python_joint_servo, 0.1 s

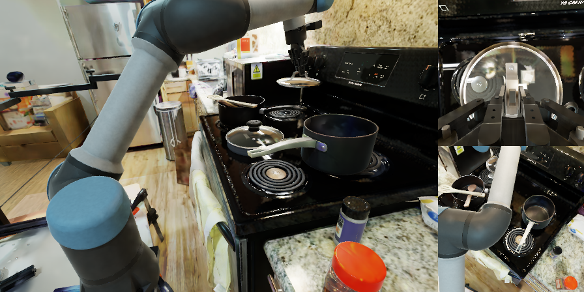R joints -149 -48 40 -94 -97 33, 657 506 273, 24 -1 -97, -6 -100 -1, 16. Camera 181 -315 404, 13 89 -44, 98 -18 -8
arm.servo_j([-2.609, -0.832, 0.697, -1.643, -1.698, 0.577])
arm.gripper.move(0.016)

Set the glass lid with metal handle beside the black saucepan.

arm.servo_j([-2.528, -0.672, 0.496, -1.655, -1.655, 0.309])
arm.gripper.move(0.000)
